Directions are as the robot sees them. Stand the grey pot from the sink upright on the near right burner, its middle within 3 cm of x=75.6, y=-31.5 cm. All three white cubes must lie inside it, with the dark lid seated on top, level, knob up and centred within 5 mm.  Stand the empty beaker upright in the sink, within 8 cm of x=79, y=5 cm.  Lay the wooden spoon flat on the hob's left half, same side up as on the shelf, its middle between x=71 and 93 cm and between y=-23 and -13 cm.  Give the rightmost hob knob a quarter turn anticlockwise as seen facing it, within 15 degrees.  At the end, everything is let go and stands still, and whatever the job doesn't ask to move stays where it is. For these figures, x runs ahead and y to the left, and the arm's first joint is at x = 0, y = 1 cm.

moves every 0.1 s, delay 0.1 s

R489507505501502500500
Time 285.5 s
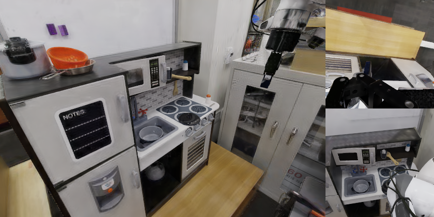C529 R585560382481597484445476420089e640470285

R478514511503505500500
R464524517504507499492
R459527520504509499492
R455529523505510500488
R452530525506510500494
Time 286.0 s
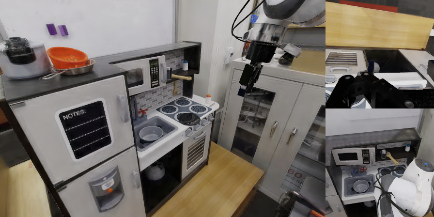C529 R568571391480598493434482427079e630470293

R451531525506510499490
R450531525506511499494
R451531526506511500489
R451530525506511500494
R451530525505511499489
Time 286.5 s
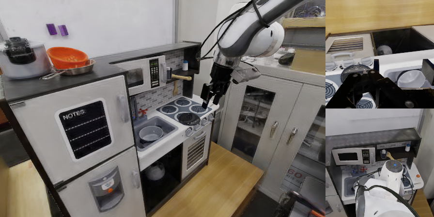C529 R542588404482598508420490440062e610473308

R450530526505510499494
R451531527506510499488
R452531527506511499493
R453530525506511499489
R454528525506510499494
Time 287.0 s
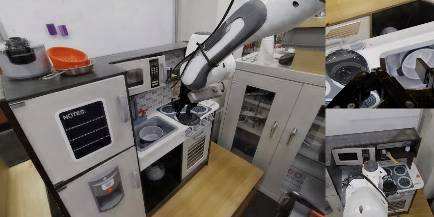C529 R516605416486597521410496457049e588485320

R463522521505508499492
R470517517504506499500
R478512514503505499495
R480512513502505499500
R488507507501503500500
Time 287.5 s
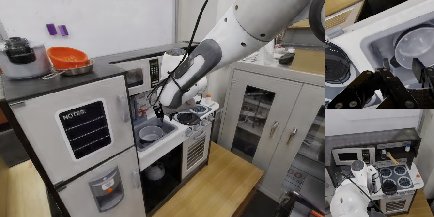C529 R501616424490595528406500467038e574498324

R496501503
R502496500
R501497500
hold
hold
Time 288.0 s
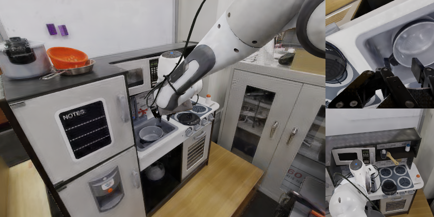C529 R500616425490595529405500468038e571502325

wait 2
R498510502
R497521505
R496533509
R495535511
R495530510
R495525509
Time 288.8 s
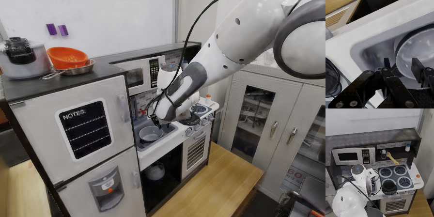C529 R499630428490595529405500468038e567510329

R496522508500500500491
R496521508500500500491
R497517507501500500487
R497513506501500500494
R499506503500500500473
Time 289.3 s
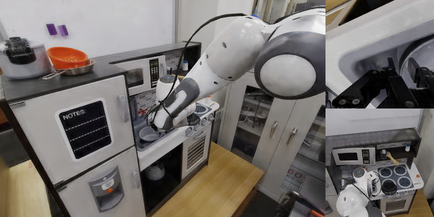C529 R498640431491595529405501468022e565518333

R499501502500500500478
R500499500500500500481
R500500500500500500491
R500501500500500500493
R500501500500500500493
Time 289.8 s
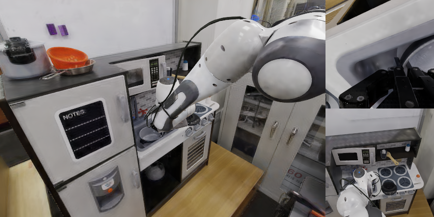C529 R497640432491595530405501468007e565518333

R500501500500500500493
hold
R500488500
R500476500
R503458498
R505450496
R515451496
R525456499
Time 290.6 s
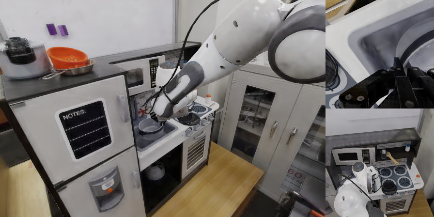C529 R499621431490595529405500468007e570507330

R545466509500498500494
R556473516500497500494
R559485530500497500494
R551493538500496501494
R544499544500496501494
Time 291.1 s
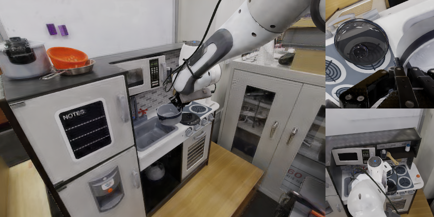C529 R526609442490595529407501463007e583496332

R545499546500496501494
R544498546499497500494
R544498546499497501494
R544499547500496501494
R544500547500496501494
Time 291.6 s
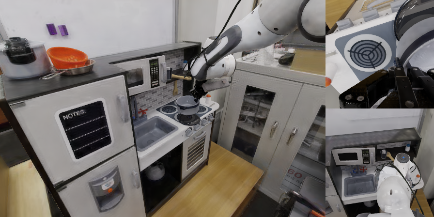C529 R552609467488595528409501458007e593503345

R541500545499497500494
R537500544499497501494
R521512532
R508524523500498501494
R494528512
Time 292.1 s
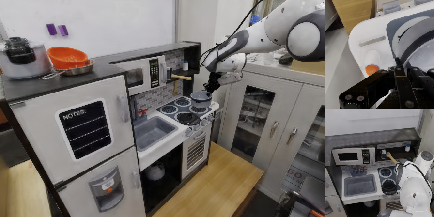C529 R568615485486595526411500454007e600515357

R492522509
R498512505
R499507503
R500504501501500500520
R500503500501500500520
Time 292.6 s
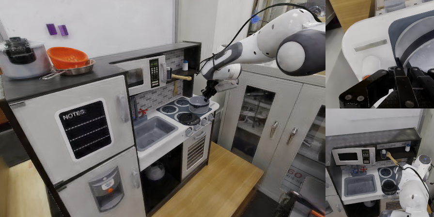C529 R567622487486595527412500453008e600522360

R500502500500500500518
R499499500500500500509
R499498501
hold
hold
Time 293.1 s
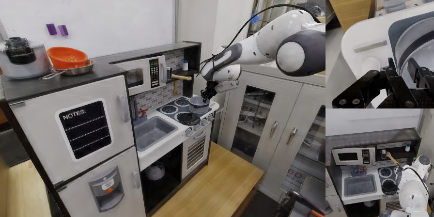C529 R567623487486595527412500453027e600520359

hold
R502487497
R504475493
R499458483501497502500
R494451475503493503500
R482449467506487506513
R476450463508483508513
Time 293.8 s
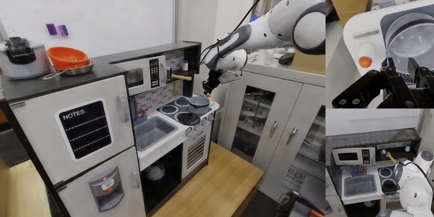C529 R563601479479593530417499444029e603505351

R473451463509482510520
R475450464509483510510
R472452467508483509517
R468454470508483508508
R461465484507486507510
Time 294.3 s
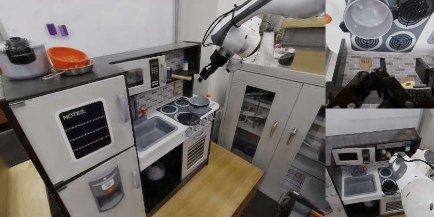C529 R548575462454582533439498421057e610487337

R457475495505488507500
R455486506504490505500
R457490512504492504500
R468493511502495502500
R477495507501497501500
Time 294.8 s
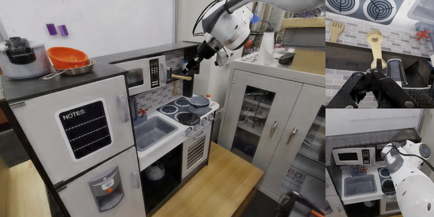C529 R526566463441575531453500412059e609488338

R492497503
R499499500
R501500499
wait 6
R491503503
R483507507
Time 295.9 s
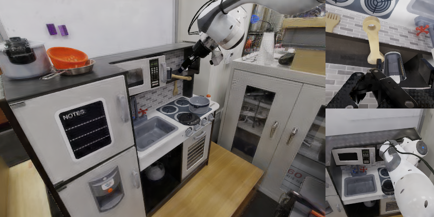C529 R523566464441575530454500411059e606492341

R476509512
R476510515
R479505514
R481503512
R483502510
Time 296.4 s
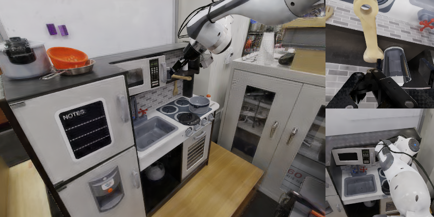C529 R512569470441575530454500411059e601499346

R484503510
R486503508
R489501507
R495499504500500500460
R498499502500500500460
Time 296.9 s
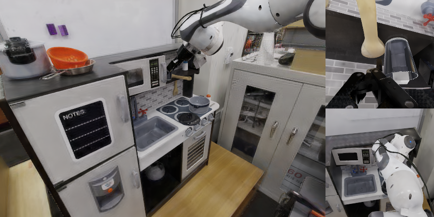C529 R506570473441575530454500411056e597505349

R500500501500500500460
R500501500500500500460
R500501500500500500460
R500501500500500500460
hold
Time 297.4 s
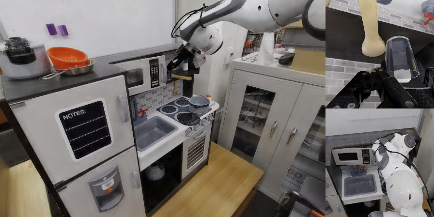C529 R506570473441575530454500411049e598503348

hold
R507496494
R514490488
R528488477500501501490
R535488470499502502490
R539493465499503502490
R537493466498504501490
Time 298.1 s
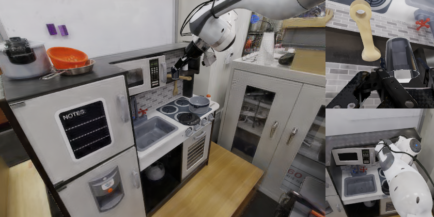C529 R520566462441575531451497413049e605491340

R537498470497507502490
R538503474495508503490
R534522489490513507490
R528536503486518510490
R522548516484520511490
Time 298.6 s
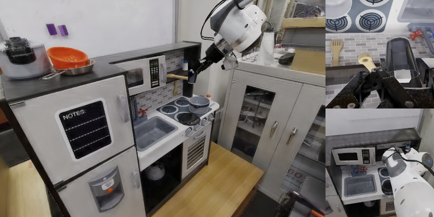C529 R539573454441574532434478428049e612483332

R519549519484520511490
R515537517486516510490
R513530514489514508490
R507518509493509505490
R503512506496506503490
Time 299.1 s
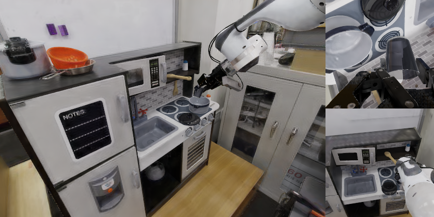C529 R548594461439573531423453457049e613491342

R501503504498503502490
hold
R499497501
R499498500
hold
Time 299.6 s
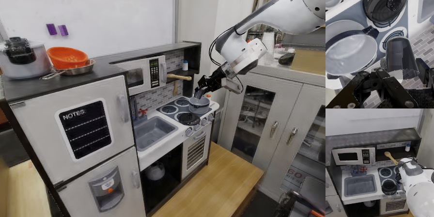C529 R548595462438572532422451460049e613494345

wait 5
R498504505497504503490
R496508511494507505490
R493517523489513509490
R491523530485518512490
R492521529484520513490
R493516523483521512490
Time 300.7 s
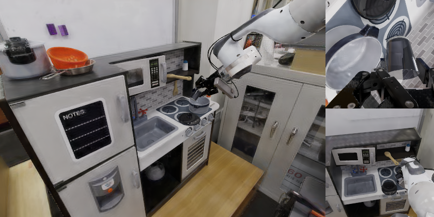C529 R545604472434568533427432495049e612502351

R496508515483520511490
R497506510484518510490
R499505506487514507490
R500503504489511506490
R500503504486515508490
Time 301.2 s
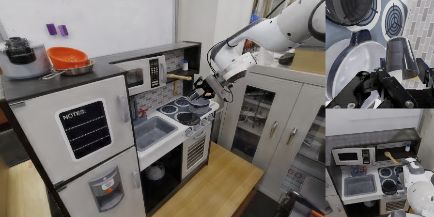C529 R544606477434566535444425535049e609508355

R501505505483519510490
R501506506482520510490
R500505506482520510490
R500504506484517510490
R501504505486515509490
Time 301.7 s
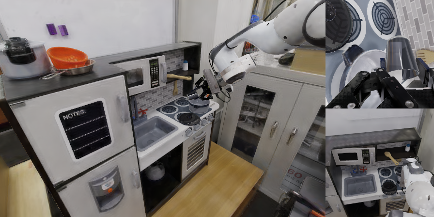C529 R544609479434565537478435573049e608510356

R501504504488513508490
R501503504489512507490
R501503504488514509490
R502504505486516511490
R503505504487515512490
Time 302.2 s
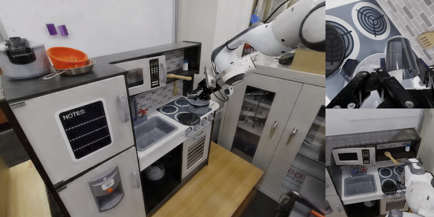C529 R546610481432562540510454588049e608512357

R502504504489513512490
R502503503493510511490
R502502503496507509490
R502503502497507511490
R502504501497507513490
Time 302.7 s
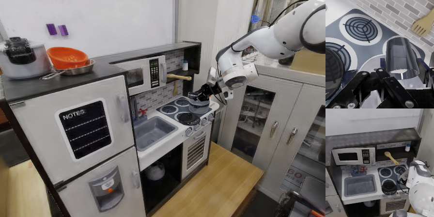C529 R547611482428554544534471590049e611514359

R503504500499505513490
R503503500501502511490
R502500499504502511490
R502499498505502512490
R503498498504501510490
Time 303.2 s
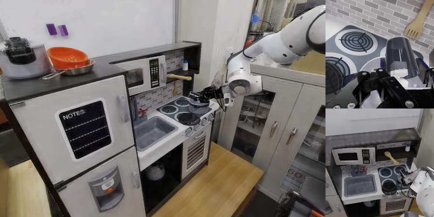C529 R548612482421535550545478587049e617517361

R503497499504500508490
R500498500502500504490
R498501499
R499502499
hold
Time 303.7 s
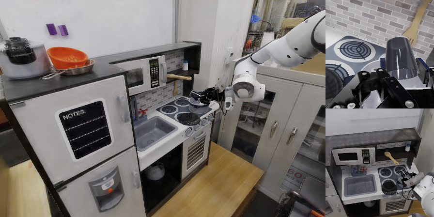C529 R549610482418527551547479586049e621518362

R500502499
hold
hold
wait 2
R499495498504497496490
R497489496507494493490
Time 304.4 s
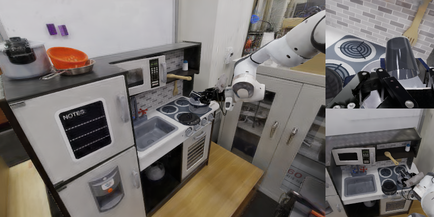C529 R549611482418528550545475586049e620516361

R492482489513488487490
R489481484519484482490
R483489478521482480490
R480497475522482480490
R476506472522481479490
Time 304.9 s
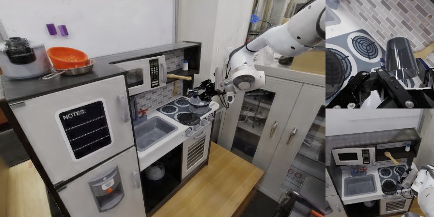C529 R541603473416540538506438578049e616509357

R476507473523482479490
R475507474523482479490
R474508473522482479490
R473508474522482479490
R472507475522482479490
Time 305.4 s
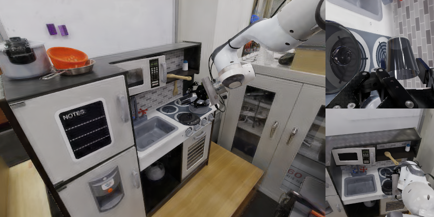C529 R527607459424557530455419538049e606503351

R470508476522482479490
R469508477522482479490
R467508478523482479490
R467508478523482479490
R466508479522482479490
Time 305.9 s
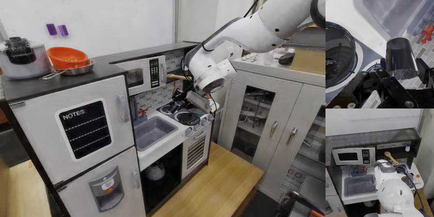C529 R510610446438571534422440483049e592502344

R466509480522482479490
R465508482523482479490
R465509482523482479490
R468517486519485482490
R471525490516488485490
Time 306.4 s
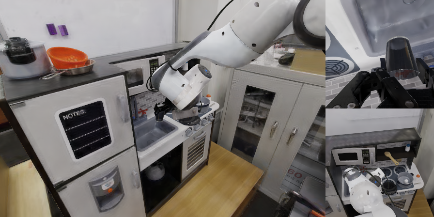C529 R491615435453575546421488439049e577508338

R480533500509493491490
R485535506504497496490
R489535510
R489535509
R490530506
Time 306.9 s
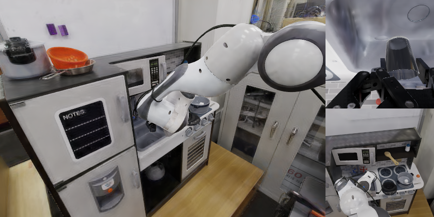C529 R483633436456575549425500433049e566523337

R492523505
R496514504
R498510502
R500505501500500501518
R500501501500500501518
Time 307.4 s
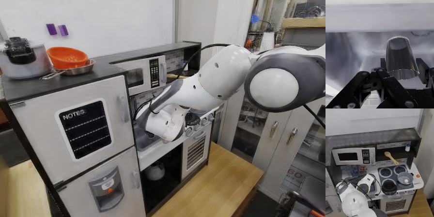C529 R481640437456575550425500434049e564532339

R501502501500500500518
R500502500499500500511
R499502498
hold
R501502501
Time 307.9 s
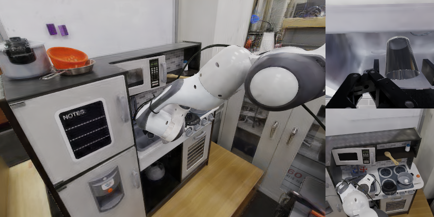C529 R481640438456575550425500434067e565532340

hold
hold
hold
hold
hold
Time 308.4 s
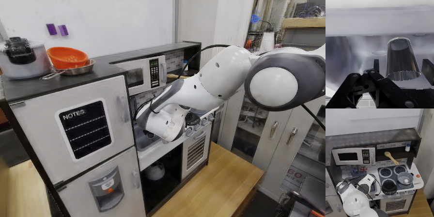C529 R481641438456575549425499434067e565531340

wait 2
R503490497
R506479494
R510465489
R513460486
R524463490498500497500
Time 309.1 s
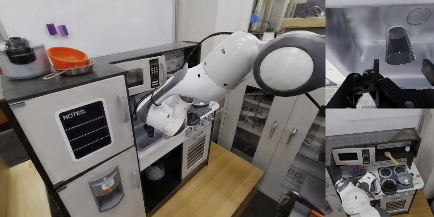C529 R484628435456575550425499434067e568521337

R534468495496499495500
R547476504492500493500
R555482509490500492500
R561487513490499491493
R558486512491499491493
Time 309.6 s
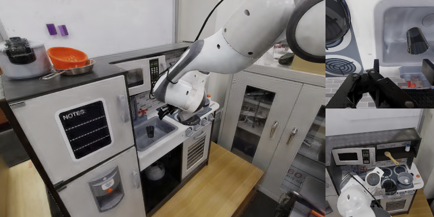C529 R508616439464585539426500433065e574502330

R556485511491500491493
R555485511490500491500
R547488509491499492500
R541490508493499493500
R526494505496500496500
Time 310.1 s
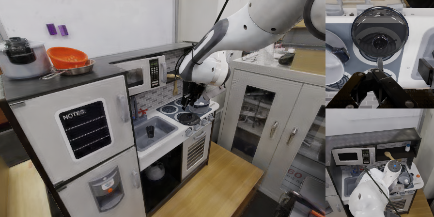C529 R535608445477594525427500432057e581495329

R517496502497500497500
R508499500
R504500500
hold
hold
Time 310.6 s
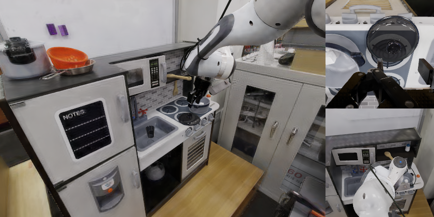C529 R539607446479595523427500432057e582495330

hold
hold
hold
R498510502
R495520504
R493530508
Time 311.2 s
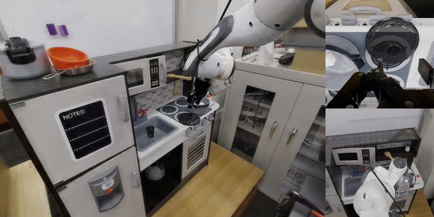C529 R539611446480595522427500432057e582497331

R492532510
R493527509500500501493
R494522507500500501493
R495516505500500500488
R495512504500500500493
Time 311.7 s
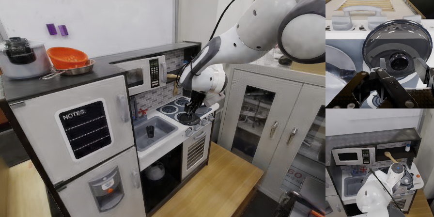C529 R536625449480595522427500432049e578505337

R497506503500500501460
R499501502500500501460
R500499501500500500460
R499500500500499500470
R499500500500499500470
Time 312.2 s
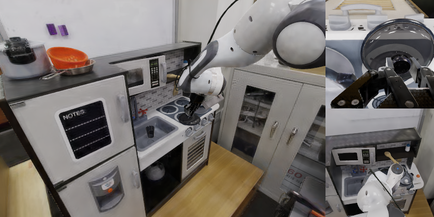C529 R535626450479595522427500432031e577507338

R501500500500500500470
hold
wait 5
R496491495
R493482490
R494466489
